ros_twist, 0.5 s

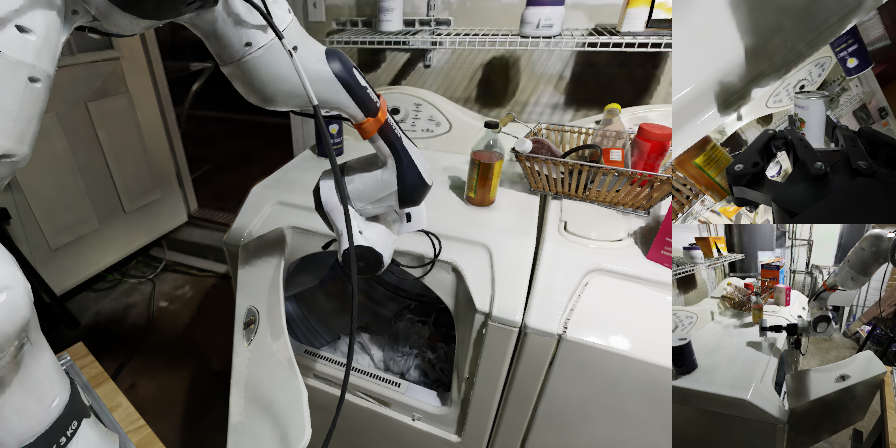R 727 6 68, 89 46 -5, -36 75 56, 41. Camera 38 -449 452, 63 57 -52, 65 -76 -3

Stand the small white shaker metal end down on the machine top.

twist: {linear: {x: 0.001, y: 0.029, z: -0.043}, angular: {x: -0.65, y: -0.33, z: 0.04}}
gripper: {position: 0.001}
